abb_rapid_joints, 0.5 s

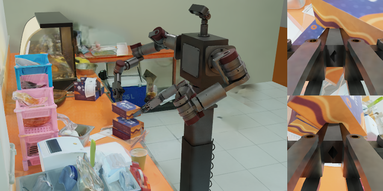R joints 129 -31 -135 -86 -45 -42 45, 428 -217 153, 26 90 -35, 55 16 82, 0. L joints 30 89 11 -105 -4 85 -92, 371 -17 157, 64 -45 -62, -58 -81 -2, 0. Camera 936 1678 932, -32 -88 -34, -94 34 0
T_ROB_R: MoveAbsJ [129.5,-31.1,-135.2,-86.2,-44.9,-42.1,44.5], vmax, fine, tool0;
T_ROB_R: g_MoveTo 0.0;
T_ROB_L: MoveAbsJ [29.7,89.2,10.5,-104.9,-4.4,85.2,-92.2], vmax, fine, tool0;
T_ROB_L: g_MoveTo 0.0;

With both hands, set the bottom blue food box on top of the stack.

T_ROB_R: MoveAbsJ [135.4,-36.6,-137.4,-80.4,-46.6,-46.9,44.8], vmax, fine, tool0;
T_ROB_L: MoveAbsJ [31.7,88.8,10.7,-107.9,-2.7,91.4,-94.4], vmax, fine, tool0;
